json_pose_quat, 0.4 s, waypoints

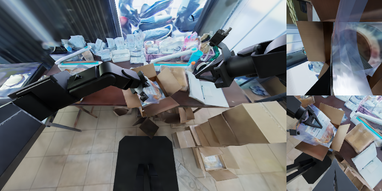R 441 -183 377, 41 41 -81, 71 -71 0, 0. L 501 1 234, 31 -64 -70, -28 64 -71, 12. Base. Camera 219 23 615, 50 1 -87, 1 -100 0
{"right": {"position": [0.441, -0.183, 0.377], "rotation": [0.116, -0.880, -0.365, -0.281], "gripper": 0.000}, "left": {"position": [0.501, 0.001, 0.234], "rotation": [0.090, -0.192, 0.902, -0.377], "gripper": 0.012}, "base": [0.000, 0.000, 0.000]}

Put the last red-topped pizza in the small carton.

{"left": {"position": [0.498, 0.002, 0.230], "rotation": [0.087, -0.196, 0.902, -0.373], "gripper": 0.000}}
